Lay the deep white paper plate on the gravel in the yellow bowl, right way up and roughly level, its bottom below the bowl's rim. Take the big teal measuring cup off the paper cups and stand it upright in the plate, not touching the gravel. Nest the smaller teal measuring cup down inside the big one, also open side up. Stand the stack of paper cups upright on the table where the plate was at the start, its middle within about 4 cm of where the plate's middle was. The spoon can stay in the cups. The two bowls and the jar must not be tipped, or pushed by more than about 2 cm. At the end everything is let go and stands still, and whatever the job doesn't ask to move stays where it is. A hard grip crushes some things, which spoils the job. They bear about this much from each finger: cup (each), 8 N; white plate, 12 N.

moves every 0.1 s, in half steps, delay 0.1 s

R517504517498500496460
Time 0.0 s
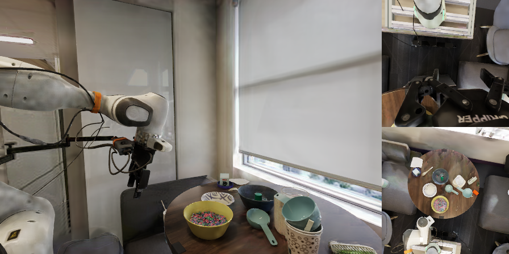C504 R445570407472596494448490585088e371494338

R533510534496498495460
R568520569490494483460
R599526599482492474460
R621530623471488464461
R630534637466486458471
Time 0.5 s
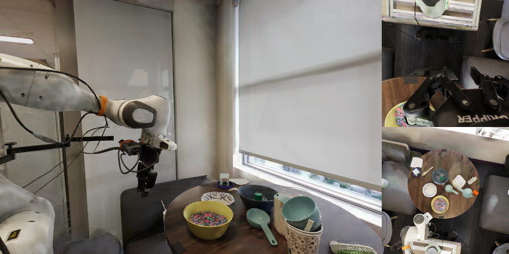C504 R456574417485598488444502583044e379491345

R637536644461484455480
R641536647461484452491
R641534649459484451500
R643534651460486449500
R643536653462486453500
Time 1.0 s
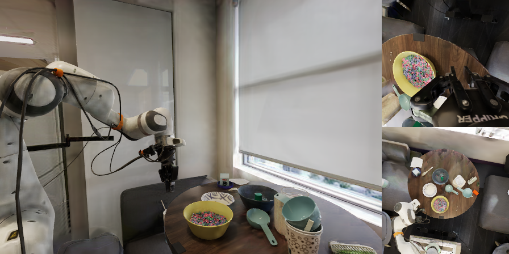C504 R480580440522590463442542570024e403490367

R640536651463490456500
R635536648465494463500
R632536645467496466500
R607530622478500476500
R585524597485504484500
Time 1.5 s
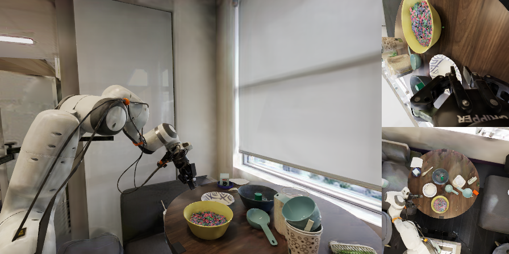C504 R503587465547572449450569552024e426502390

R555510560491506491500
R533494534495506494500
R515484516495504496500
R507480507
R505482504
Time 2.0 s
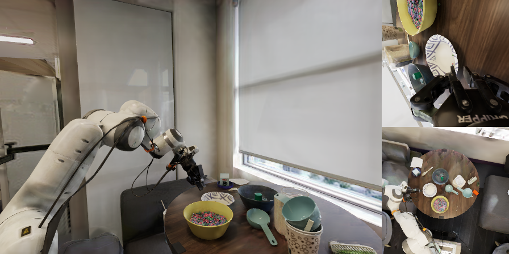C504 R509590472549569447453572551024e433512401

R506486502
R506492502
R504498501
hold
hold
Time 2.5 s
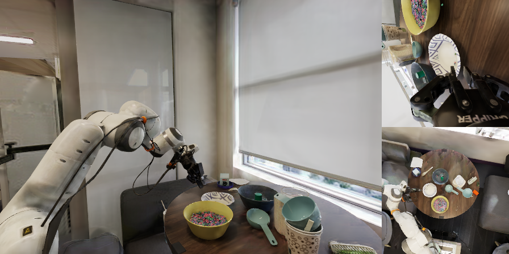C504 R509588472549568445455573550024e433512402

hold
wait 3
R506516492
R515532483
R521546478
R523552475
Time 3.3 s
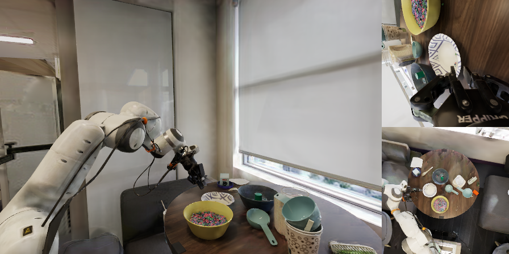C504 R511591471548567444455574549024e434513403

R519546481
R517538483506500499500
R513532485507500497500
R511528488507500497500
R507524490507500497500
